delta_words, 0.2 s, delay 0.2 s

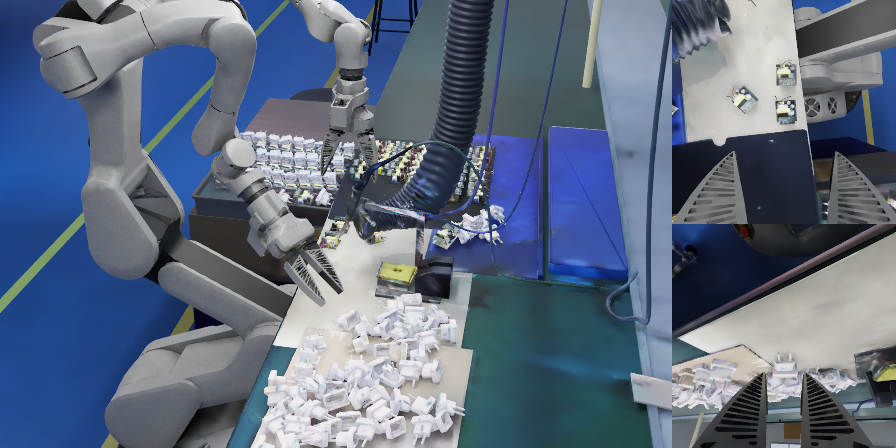R -15 1012 1568, 59 65 -47, 63 -2 77, 46. L 31 952 2001, -2 100 -9, -95 1 31, 119. Camera 1066, 0 48 88, 100 0 0

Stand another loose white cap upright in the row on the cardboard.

R right 12 down 14 near 9 tipaway 2 ccw 1 tipleft 3 open 1 L open 1
